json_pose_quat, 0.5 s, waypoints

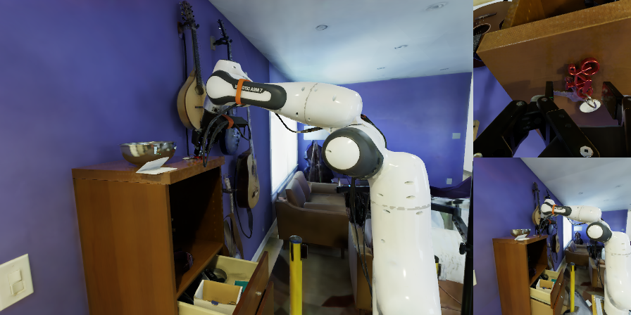R 630 -164 631, 44 -8 -89, 20 98 1, 53. Camera 117 612 715, 42 -90 -12, -91 -42 -4
{"arm": {"position": [0.630, -0.164, 0.631], "rotation": [0.229, 0.098, 0.968, -0.020], "gripper": 0.053}}

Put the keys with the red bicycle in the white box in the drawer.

{"arm": {"position": [0.629, -0.159, 0.617], "rotation": [0.238, 0.105, 0.965, -0.030], "gripper": 0.014}}
